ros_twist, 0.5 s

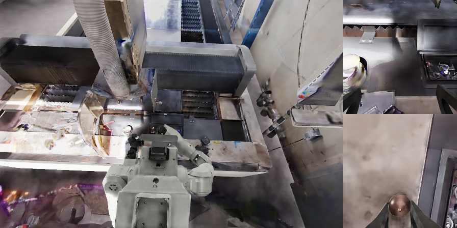R 463 88 127, -6 40 -92, 98 18 1, 25. L 442 243 216, 93 -2 -36, -1 -100 2, 89. Camera -158 -48 1492, 56 -1 -83, 3 -100 3

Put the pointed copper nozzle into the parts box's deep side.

right_twist: {linear: {x: 0.017, y: -0.020, z: 0.092}, angular: {x: -0.02, y: 0.01, z: -0.02}}
right_gripper: {position: 0.000}
left_twist: {linear: {x: 0.000, y: 0.000, z: 0.000}, angular: {x: 0.00, y: 0.00, z: 0.00}}
left_gripper: {position: 0.089}
